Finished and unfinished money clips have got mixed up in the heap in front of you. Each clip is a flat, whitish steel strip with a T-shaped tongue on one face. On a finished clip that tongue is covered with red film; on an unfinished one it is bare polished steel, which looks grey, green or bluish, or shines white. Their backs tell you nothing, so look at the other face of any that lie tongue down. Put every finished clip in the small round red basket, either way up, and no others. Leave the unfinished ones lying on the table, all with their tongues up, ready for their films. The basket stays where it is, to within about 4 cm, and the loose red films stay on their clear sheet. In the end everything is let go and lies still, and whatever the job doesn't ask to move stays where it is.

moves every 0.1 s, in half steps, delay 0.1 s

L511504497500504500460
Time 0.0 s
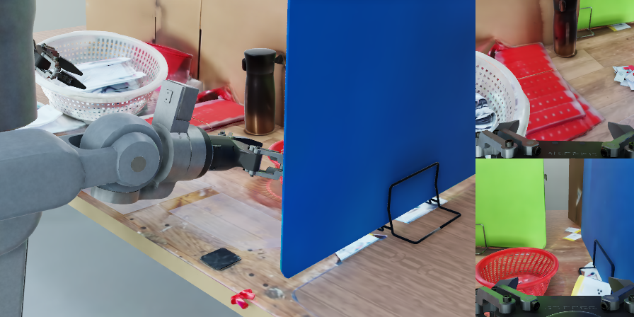C522 R521586470573527562565501424104e392561371 L422584568577559524528503404104e309550480

L524510492500510503460
L544520483499518504460e476494575
L560526478499524504460e477496598
L543522482499518504471
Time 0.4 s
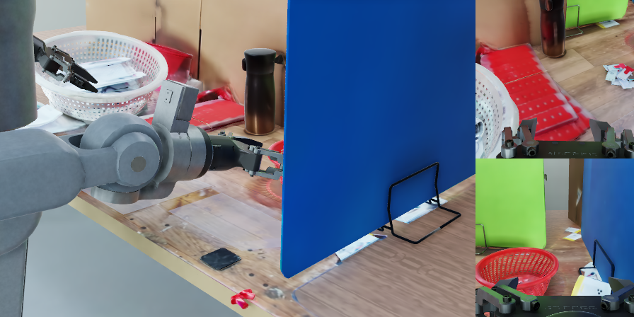C522 R521586470573527562565501424104e392561371 L429587566578560517519503402058e307550488

L543522485499516504483
L555526480500522506495
L561526479500524506500e510508600
L560528478499524504500e515504604
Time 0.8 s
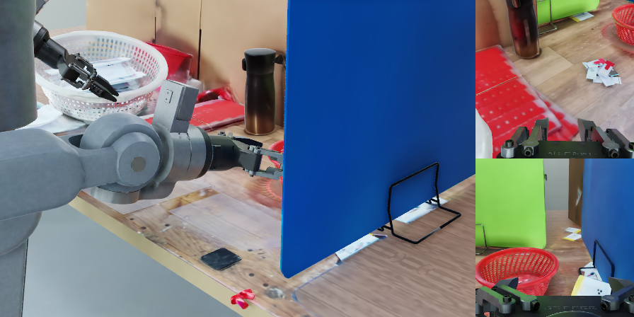C522 R521586470573527562565501424104e392561371 L439591562577563505504503400036e308552505

L561530479500524506500
L560528481500524506500
L560528481500524506500
L561530479499524507500
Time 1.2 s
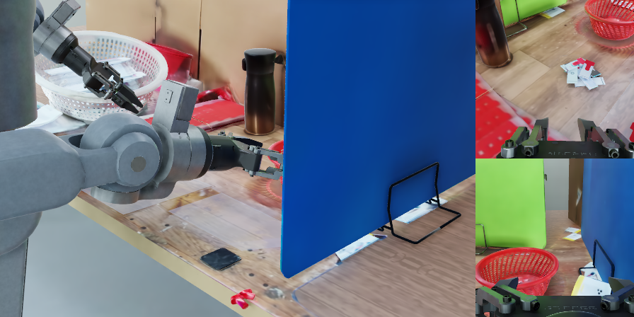C522 R521586470573527562565501424104e392561371 L452596557575566492486503401036e314553525

L558528480498524506500e551498593
L558528482499524504500e555494592
L560530484500524506500
L558528482500522506500
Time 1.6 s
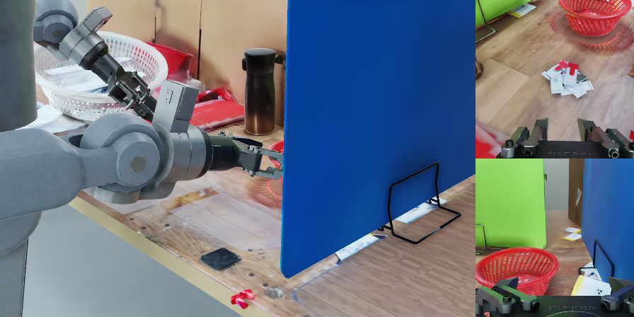C522 R521586470573527562565501424104e392561371 L464602552570569478469502405036e324554542

L535516494500512503500
L528514493500510503500
L531514490500512503500e538494539
L532512491500512503500e541492539
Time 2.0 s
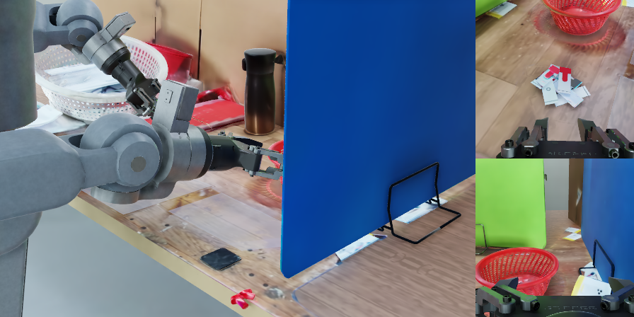C522 R521586470573527562565501424104e392561371 L472605549565570471459500409036e334555551

L524512497500510503500
L520510496501508501500
L515508498501506501500
L514506494
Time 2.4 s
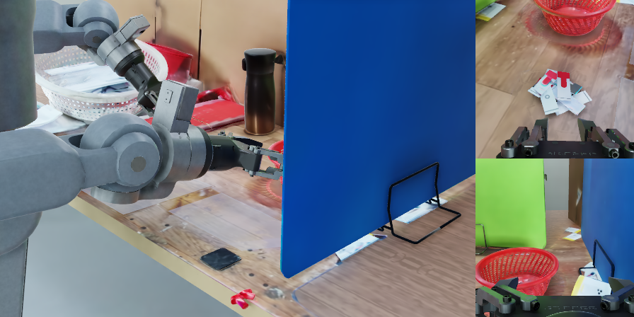C522 R521586470573527562565501424104e392561371 L476607549562571468453501412036e340555556

L512506495499504501500
L511506494499506501500e514492518
L511506497e514488520
L510506501501504501500
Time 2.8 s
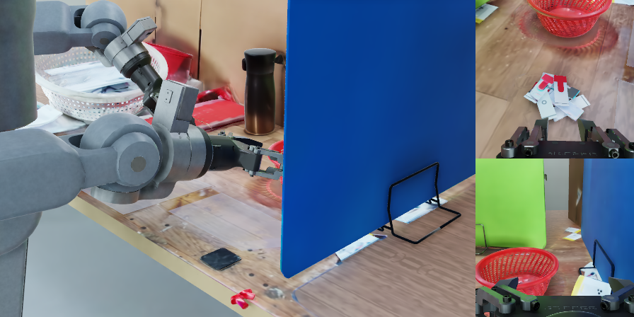C522 R521586470573527562565501424104e392561371 L479608547560572465450499413036e344555558

L507506498
L503502500
hold
hold
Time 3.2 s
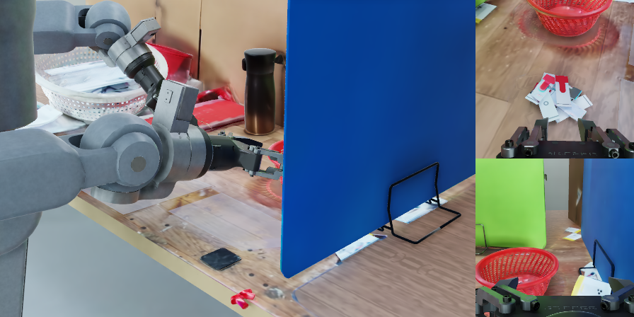C522 R521586470573527562565501424104e392561371 L480609547560572465449500414036e346554560

hold
L519504488507498498500
L540506476513496498500
L556502458515496495500
L563502459518496495500
L553502461517496496500
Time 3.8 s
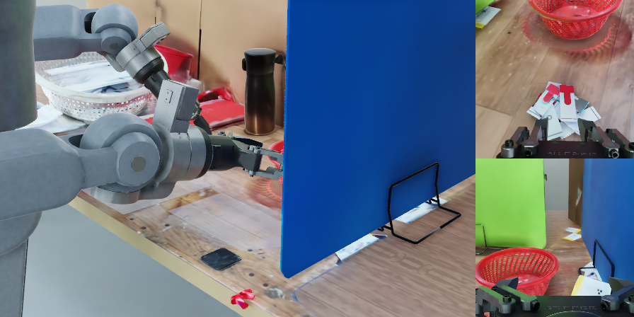C522 R521586470573527562565501424104e392561371 L488611543562574474452509413036e351557558

L549510466514496496500
L546522469515496498500e559422593
L529530480511498502500e548434575
L510530501509500502500
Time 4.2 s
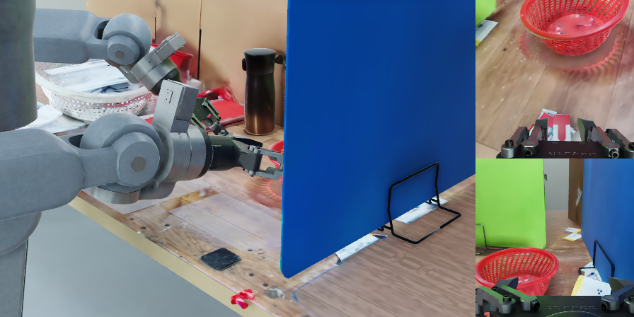C522 R521586470573527562565501424104e392561371 L498614536565574482455518412036e359554565

L504520504
L501512501
L500504500500500500481e505486512
L500502500500500500481e505482515
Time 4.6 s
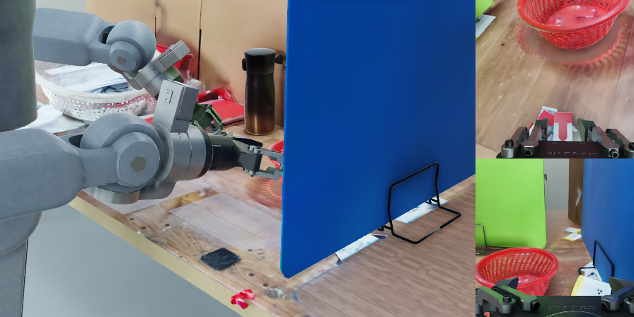C522 R521586470573527562565501424104e392561371 L499617536564575484455520413034e362551568

L500500506501500499486
L500502503500500500495
L499496501500500500495
L499488501500500500495e507480517
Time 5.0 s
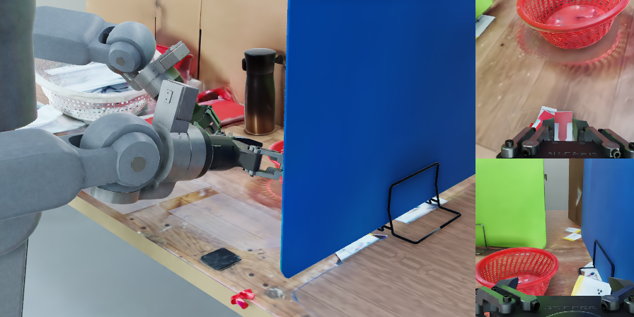C522 R521586470573527562565501424104e392561371 L499617536564575484455520413022e363549570

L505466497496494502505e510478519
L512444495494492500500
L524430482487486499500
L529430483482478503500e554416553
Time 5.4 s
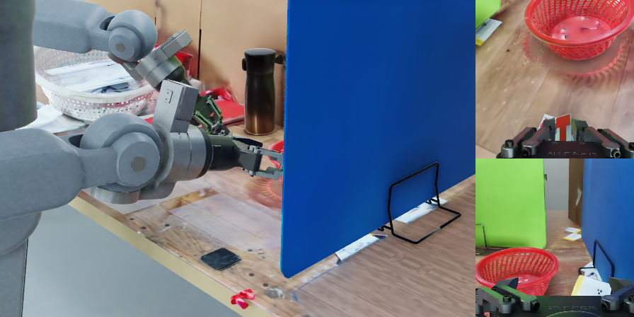C522 R521586470573527562565501424104e392561371 L500610535564575484460515409019e366544574

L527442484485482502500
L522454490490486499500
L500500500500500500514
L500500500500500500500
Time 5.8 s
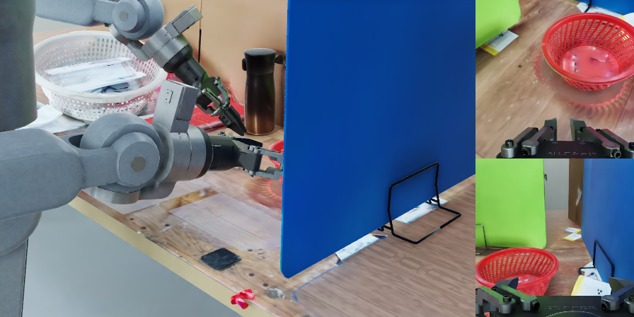C522 R521586470573527562565501424104e392561371 L505601532565574484470506405018e372534580

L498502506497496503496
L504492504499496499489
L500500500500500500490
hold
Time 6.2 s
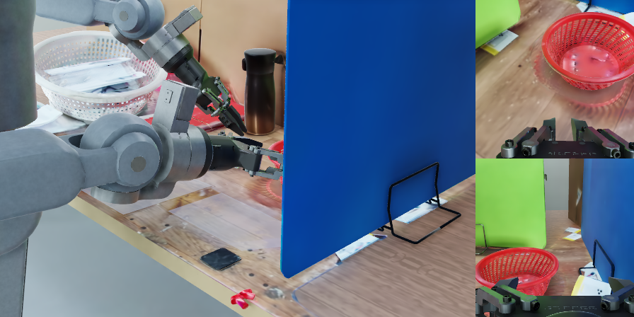C522 R521586470573527562565501424104e392561371 L504601533565574484471505404019e373534580

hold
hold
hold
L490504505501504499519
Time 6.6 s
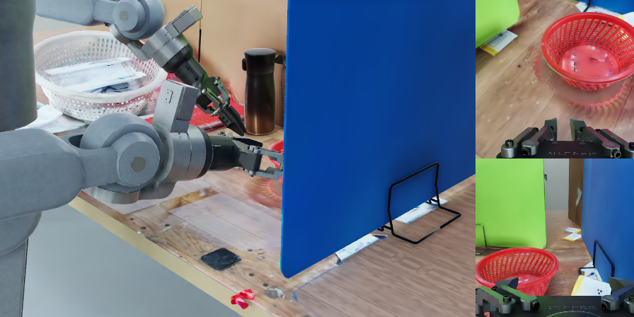C522 R521586470573527562565501424104e392561371 L504601533565575484471505404017e372533580

L479506511504506496519
L456516522508514494514
L446522522508520494500e453446520
L453522520507514498500e467452516
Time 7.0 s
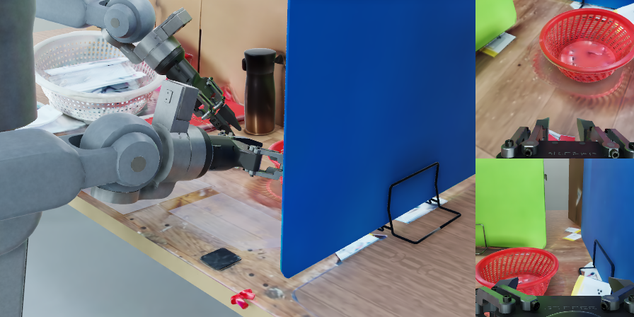C522 R521586470573527562565501424104e392561371 L499603536567572482464510407034e367529582

L466512518507512495500
L471508512505512494500
L468516515505510497500
L474512509504508498500
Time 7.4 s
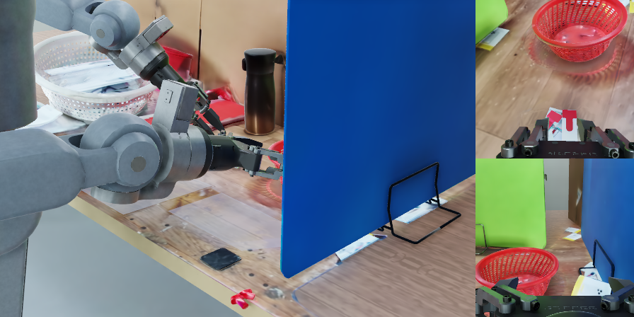C522 R521586470573527562565501424104e392561371 L492605539567571480457516411035e361522583

L476512508503506500500
L483508507501506499500
L486508504
L486508506503504500500
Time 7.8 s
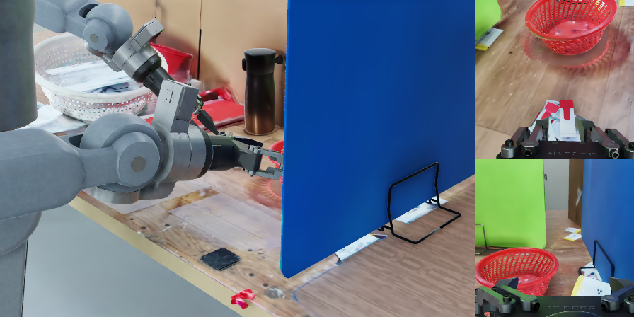C522 R521586470573527562565501424104e392561371 L489606541568570478453518414035e357520583

L486508506
L486506506501504499500
L488506508
L489508506
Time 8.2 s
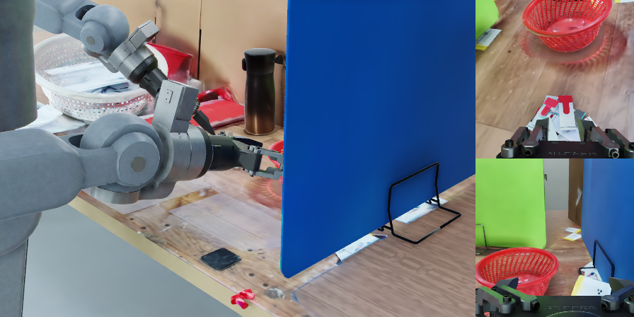C522 R521586470573527562565501424104e392561371 L487607542568570477451520415035e356519583

L495506503
L497504500
L497504500
L497504500
L497504500
hold
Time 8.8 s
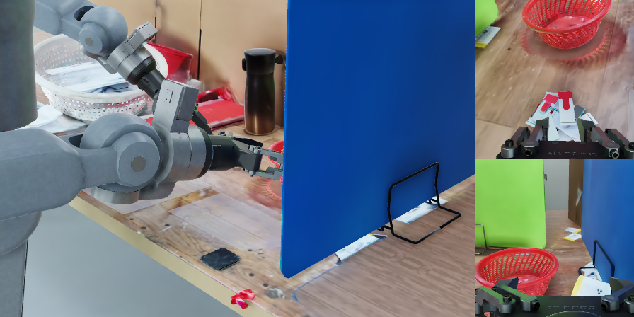C522 R521586470573527562565501424104e392561371 L486608542568570477451520415035e356520583

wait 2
L521508489504496504500
L543516476508492509500
L560520462506492508500
L562522469506492508500
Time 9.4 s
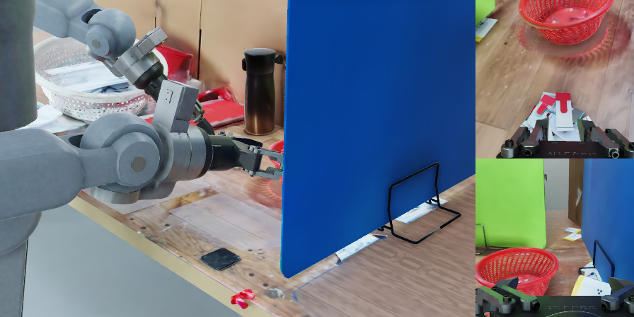C522 R521586470573527562565501424104e392561371 L491611539565574481453520414035e362524583

L543520482505494507500
L528516493
L517522502
L510520501e521494503
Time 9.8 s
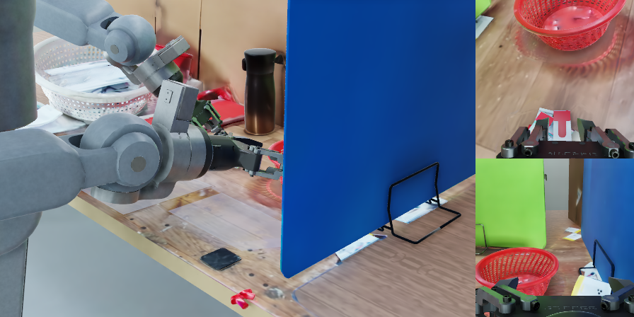C522 R521586470573527562565501424104e392561371 L498615535563576485455521413035e372530582

L501514501e516486506
L502502504503498500481
L500500503500498500481
L499500499500500500486
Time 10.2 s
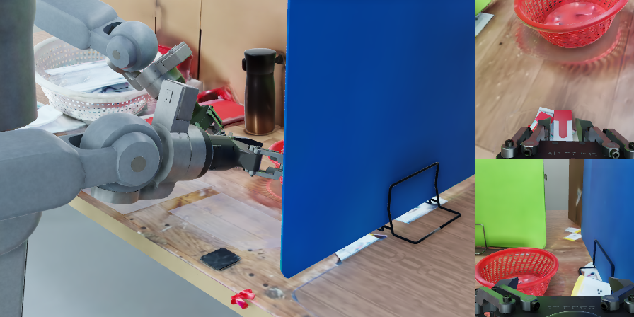C522 R521586470573527562565501424104e392561371 L499618535563576486455521413026e375528582

L500502497500500500495e512482508
L500494500500500500495e513476509
L499488501501500501495
L504464496496496502505
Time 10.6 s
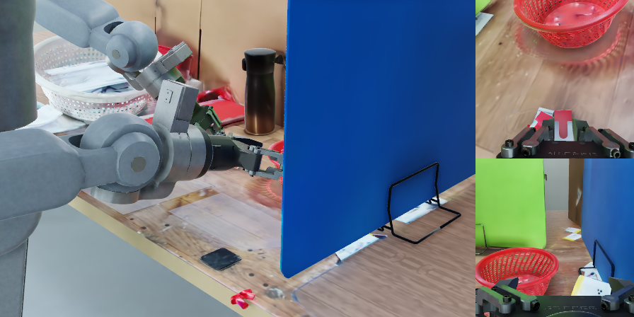C522 R521586470573527562565501424104e392561371 L499617535563577486455521413022e376526583

L514444491492492501500
L530426487487484497500
L534426480480476498500
L530438478480480498500e522482506
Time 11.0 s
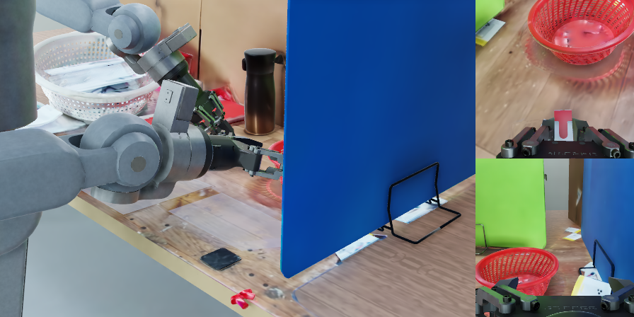C522 R521586470573527562565501424104e392561371 L501608534563577486464513408022e376525584

L524452482486486498500e525474508
L515472495496492499500
L508486494
L503496497
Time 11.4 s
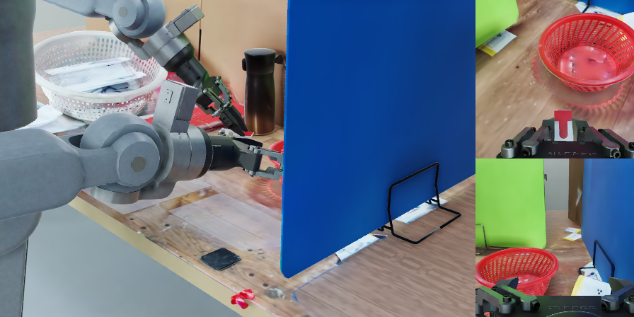C522 R521586470573527562565501424104e392561371 L505600531564575486472506404022e379523584

L503496500
L503496500
L503496500
hold
hold
